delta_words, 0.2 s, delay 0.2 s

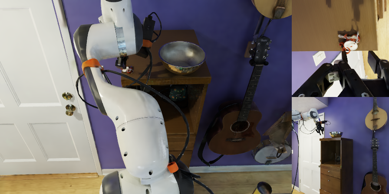R -84 531 782, -1 91 42, -16 42 -90, 40. Camera 1199, 0 68 74, 100 0 0

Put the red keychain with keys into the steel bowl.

R right 16 down 10 away 3 tipnear 4 ccw 1 close 1
